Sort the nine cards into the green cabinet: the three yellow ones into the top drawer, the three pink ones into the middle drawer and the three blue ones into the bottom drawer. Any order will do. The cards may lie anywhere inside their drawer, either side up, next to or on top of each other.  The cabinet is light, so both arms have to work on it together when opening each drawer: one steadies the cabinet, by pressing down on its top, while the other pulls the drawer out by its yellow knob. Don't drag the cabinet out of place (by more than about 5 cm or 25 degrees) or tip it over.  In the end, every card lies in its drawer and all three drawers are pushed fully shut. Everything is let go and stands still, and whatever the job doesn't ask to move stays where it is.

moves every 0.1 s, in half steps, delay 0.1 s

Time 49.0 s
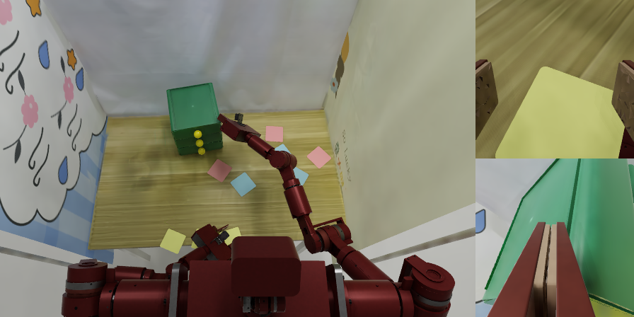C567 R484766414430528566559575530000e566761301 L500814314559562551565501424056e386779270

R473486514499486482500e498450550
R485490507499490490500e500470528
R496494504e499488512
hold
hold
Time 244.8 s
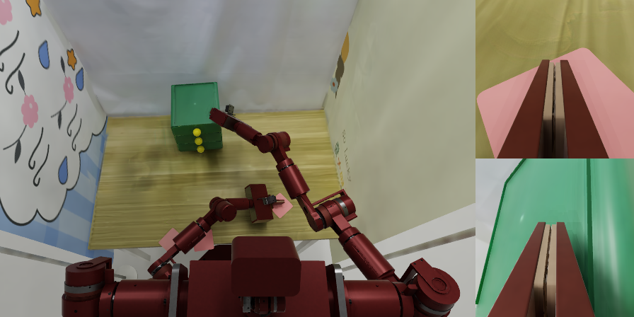C567 R479768420438541566563577511000e566749313 L550822347587547518520501402000e442781278

R500506498
R500504498
R500504498
R500504498
R498504498
R498504498
R500504498
R502504498 L504504502504500500500e502498502
R500504498 L511512509508500501500e503496510
R498504498 L511514511506500502500e503494514
R500504498 L504508504e501496508
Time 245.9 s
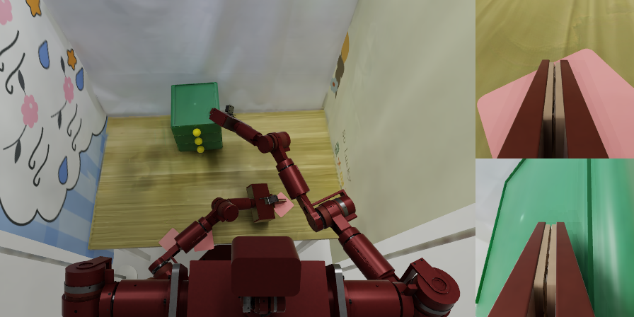C567 R479768420438542566563577511000e566749313 L553823349587546520520505402000e443780279

R500504500
R500504500
R500506498
R500504498
R500504498
R500504498
R500504498
R500504498
R500504498 L496500496e496502496
R500504498 L482500480498506500500e489508485
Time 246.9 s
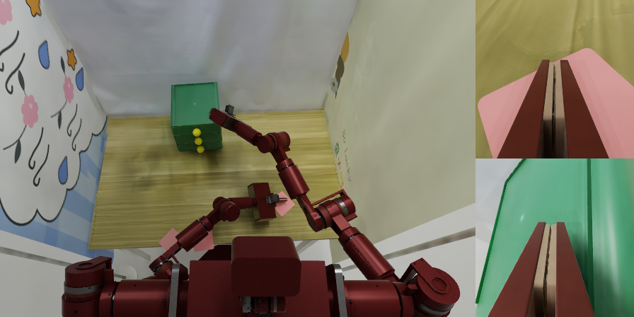C567 R479768420438541566563577511000e566749313 L552822349586546520520506402000e442781279

R500504498 L463502461496510502500e478516472
R500504498 L444502447494512503500e469520459
R500504498 L425502436494516505500e462522451
R500504498 L409502430495518508500e458522444
R500504498 L398502427497518508500e457520438
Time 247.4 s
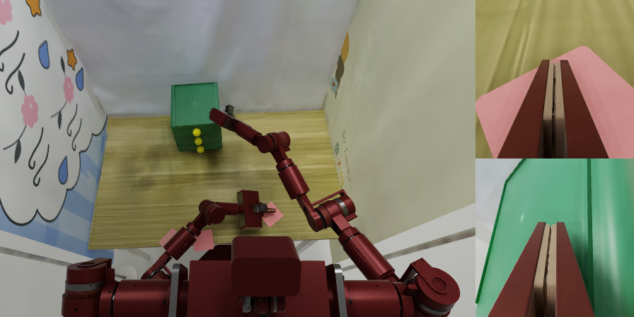C567 R479768420438541566563577511000e566749313 L535822334586550506506502400000e435785269

R498504498 L392502427497516510500e457516436
R498504498 L395502429499514512500e461512441
R500504498 L405504438499512510500e466508449
R500504498 L426502452499510508500e473504462
R500504498 L456502470500506506500e486502479
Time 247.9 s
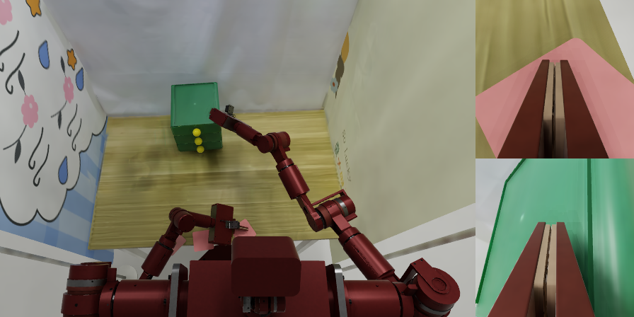C567 R479768420438542566563577511000e566749313 L510823317581558495493501400000e426788256

R500504498 L483502491e495500492
R500504498 L496500500
R500504498
R500504498
R500504498
R500504500
R500504500
R500504498
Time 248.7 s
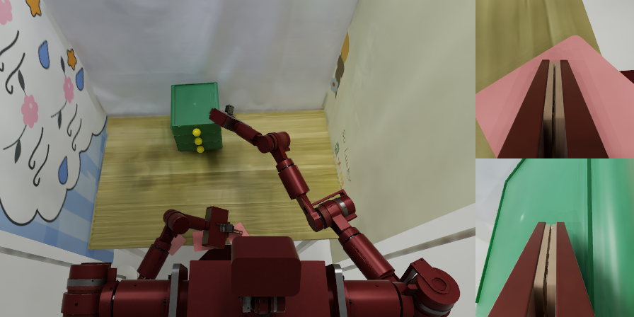C567 R479768420438542566563577511000e566749313 L507823316581559494492501400000e424788253

R500504498
R500504498 L488502495
R500504498 L479500490
R500504498 L477500490
R500504498 L477502490e466500495
R500504498 L483500493e466500499
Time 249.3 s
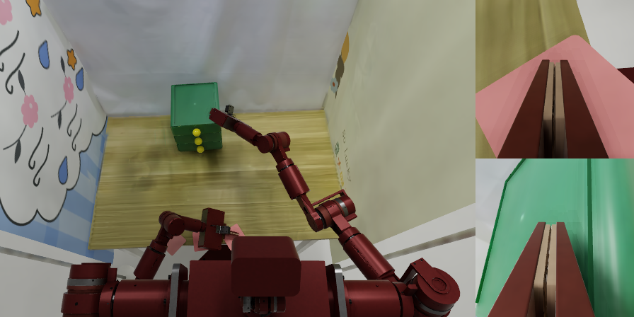C567 R479768420438541566563577511000e566749313 L503823314581558494492501400000e421788252

R500504498 L490502497
R500504498
R498504498 L500476500
R500504500 L500450500
R500504498 L500452500500500500540
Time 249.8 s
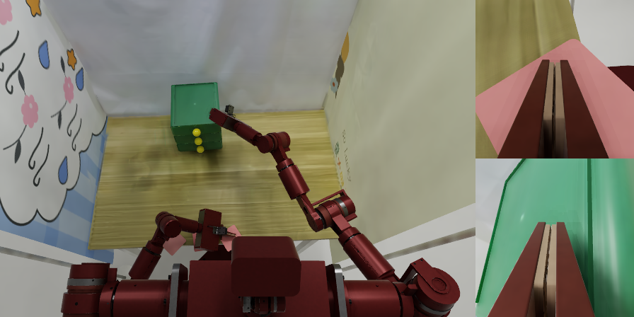C567 R479768420438542566563577511000e566749313 L501819313580559493492500400000e417788252

R500504498 L500462500500500500540
R500504498 L502480502502500500534
R500504498 L502496502502500500516e490500505
R500504498 Le490500505
R500504498
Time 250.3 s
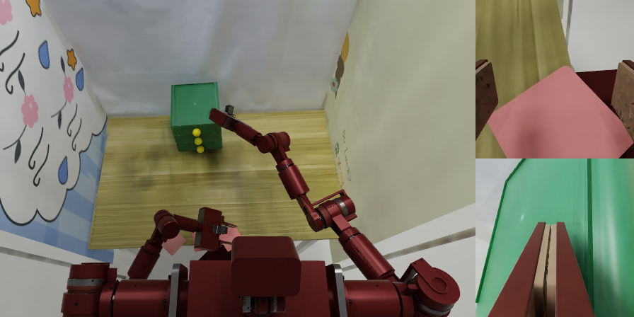C567 R479768420438541566563577511000e566749313 L501814312580559493492500400056e417788253

R500504498
R500504498
R500504500
R500504498
R500504498
R500504498
R500504498 L502498502e500500502
R500504500 L509494509502498494500e502500502
R500504500 L518486520505494490500e504500498
R500504498 L526480528505492486500e508500501
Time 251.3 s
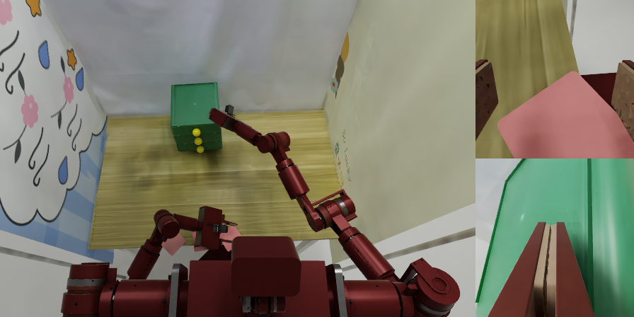C567 R479768420437542566563577511000e566749313 L503812315582557497494503400056e417788253

R500504498 L533474537507490483500e510500503
R500504498 L538468547508486481500e512500501
R500504498 L538462555510484477500e514500501
R500504498 L537456563512480475500e514500499
R500504498 L534450571512476473500e516500501
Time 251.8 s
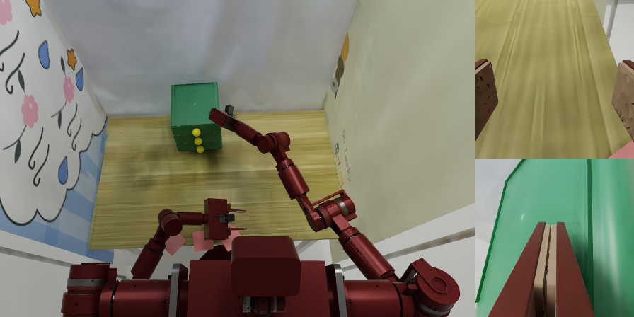C567 R479769420437542566563577511000e566749313 L513803329591539513510511401056e420788254

R500504498 L528448579514474473500e518500501
R500504498 L519448584512470473500e520500502
R500504498 L509446589512468473500e520498502
R500504498 L499448592512464473500e522498502
R500504500 L486454593510460475500e522498502
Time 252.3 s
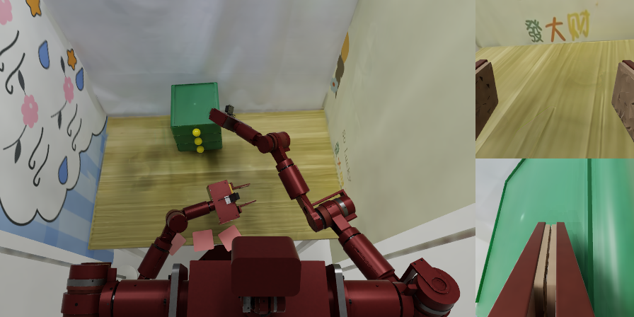C567 R479768420438541566563577511000e566749313 L517789353589511544542517411056e425788254

R500504498 L472462592508460477500e522498502
R500504498 L461468589506458478500e522498504
R500506498 L451476586504456480500e522498502
R500504498 L443488580503454484500e524496502
L434498573501454486500e522496502
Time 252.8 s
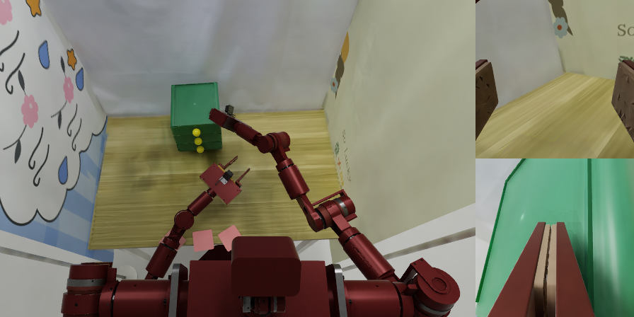C567 R479768420437541566563577511000e566749313 L506781377564492577577510437056e431787255

R500504500 L429508562499456490500e520496502
R500504500 L425516554495456490500e520496502
R500504498 L424524542495458494500e522496500
R500504498 L425528532492460495500e520496500
R500504498 L430534522490462495500e518496501
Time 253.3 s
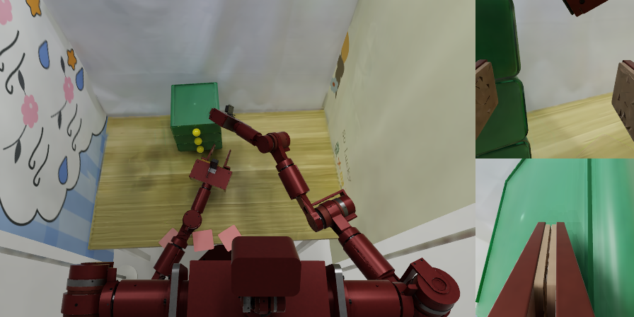C567 R479768420437541566563577511000e566749313 L485786391527492596596503474056e437786255

R500504498 L437536515490466497500e516496501
R500504498 L441534507490470499500e514496501
R500504498 L450532502490472499500e512496501
L458530499492476499500e510498501
R500504500 L466524497494484500500e508498499
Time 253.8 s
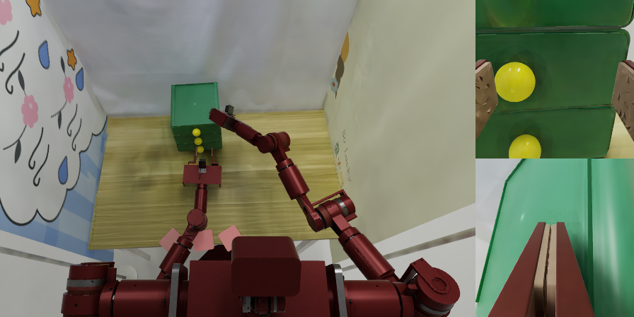C567 R479768420438541566563577511000e566749313 L469795393498501600600500502056e440786255

R500504500 L476518496494488502500e506498498
R500504498 L486510497496492502500e504500500
R500504498 L496504500e500500500
R500504498
R500504498
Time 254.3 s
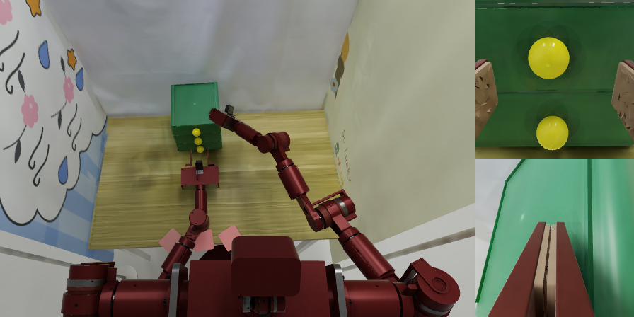C567 R479768420437541566563577511000e566749313 L466798392492503600600501508056e441785258

R500504498
R500504498
R500504498
R500504498
R500504500
R500504498
R500504498
R500504498 L496504524e494500526
R500504498 L488510571e490498571
R500504500 L483506581e492494580
R500504498 L491496541e495496540
R500504498 L499496510
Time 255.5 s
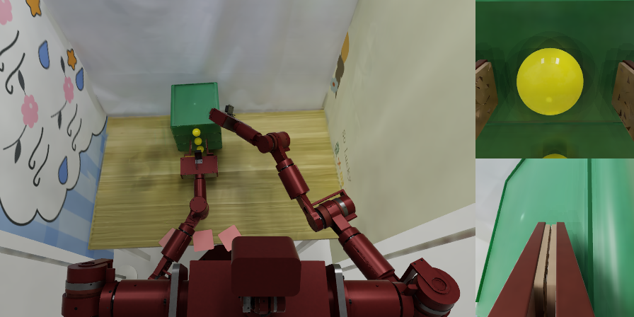C567 R479768420437542566563577511000e566749313 L464798405492503600600501508056e440785267

R500504498
R500504498
R500504500
R500504498
R500504498
R500504498
R500504498
R500504500 L500500500500500500460
R500504500 L500500500500500500460
L500500500500502500470
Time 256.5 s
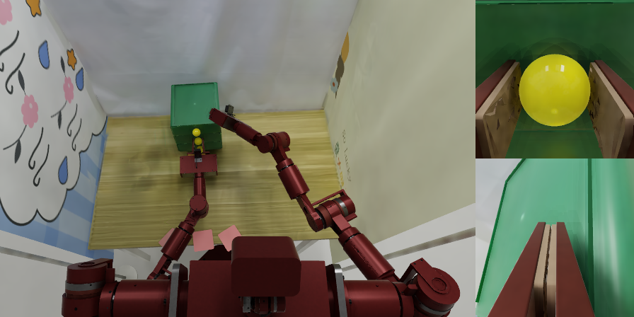C567 R479768420437542566563577511000e566749313 L464798405492503600600501508030e440785268

R500504498 L500500500500500500470
R500504498 L500500500500500500470
R500504498
R500504498
R500504498
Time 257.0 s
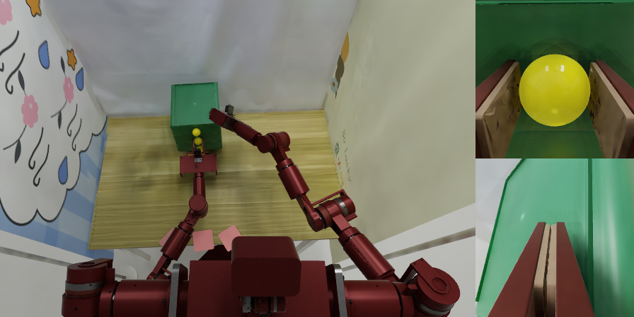C567 R479768420438541566563577511000e566749313 L464798405492503600600501508030e439785267

R500504498
R500504498
R500504498
R500504498
R500504498
R500504500 L501500488
R500506498 L502500476
R500504498 L502502472
R500504498 L502502472e467508491
L502500472e458508497
R500504498 L502502472
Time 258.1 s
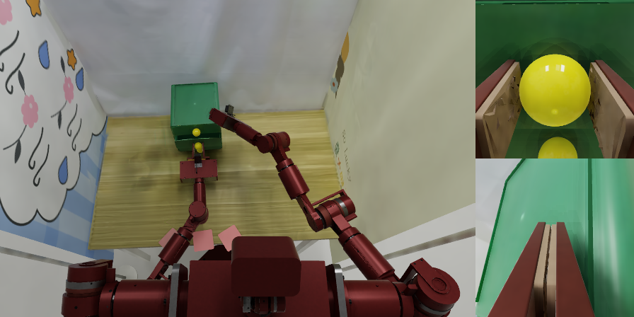C567 R479768420437541566563577511000e566749313 L464799398492503600600501508030e436786264

R500504498 L502502472
R500504498 L501502482
R500504498 L501502482e472504502
R500504500 L502500474e464504501
R500504500 L502502472
